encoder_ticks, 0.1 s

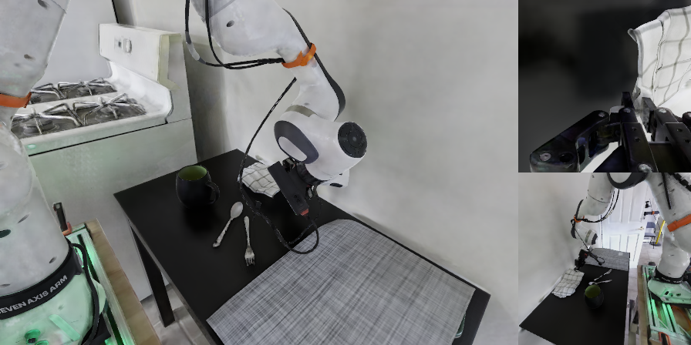R joints 10 35 -23 -117 78 125 -69, 594 4 59, 24 62 -75, -4 77 63, 9. Camera 91 -423 514, 56 63 -53, 76 -65 2
2161,2442,1789,713,2938,3475,1266,9

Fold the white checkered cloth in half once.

2173,2404,1770,684,2905,3499,1268,0
